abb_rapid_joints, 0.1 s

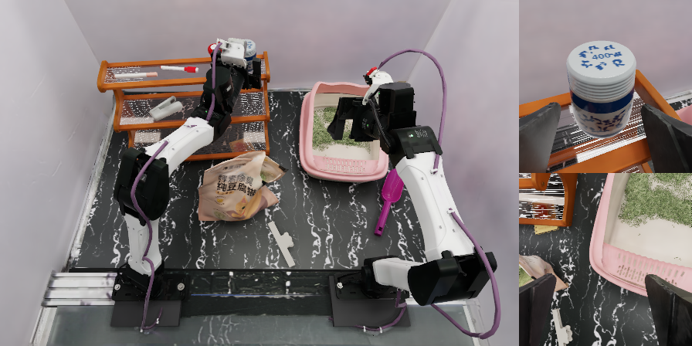R joints 8 72 77 -42 -10 10, 341 -221 300, 77 27 -58, 18 -96 -21, 87. L joints -28 114 92 27 -11 1, 557 47 322, 96 -27 10, -27 -96 1, 78. Camera -181 8 963, 50 0 -86, 0 -100 0
T_ROB_R: MoveAbsJ [7.8,71.5,77.2,-41.6,-10.2,10.3], vmax, fine, tool0;
T_ROB_R: g_MoveTo 86.8;
T_ROB_L: MoveAbsJ [-27.9,113.7,92.2,27.3,-11.3,1.2], vmax, fine, tool0;
T_ROB_L: g_MoveTo 78.4;

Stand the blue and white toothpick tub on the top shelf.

T_ROB_L: MoveAbsJ [-27.9,113.1,91.9,27.7,-11.3,1.2], vmax, fine, tool0;
T_ROB_L: g_MoveTo 78.7;
